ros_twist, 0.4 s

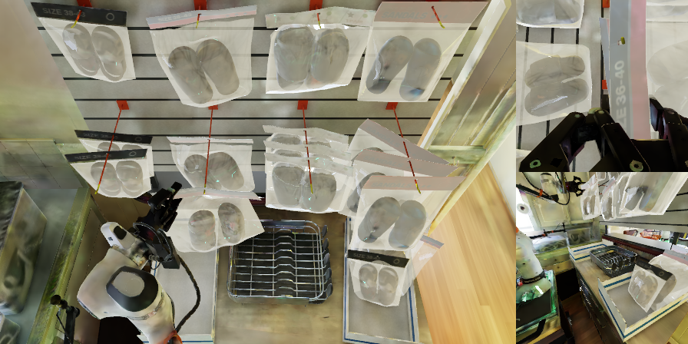R 535 224 660, 90 -44 0, 0 1 -100, 40. Camera -16 2 1504, 59 2 -80, 3 -100 0

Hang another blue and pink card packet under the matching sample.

twist: {linear: {x: 0.069, y: 0.000, z: -0.002}, angular: {x: 0.00, y: 0.00, z: 0.06}}
gripper: {position: 0.000}
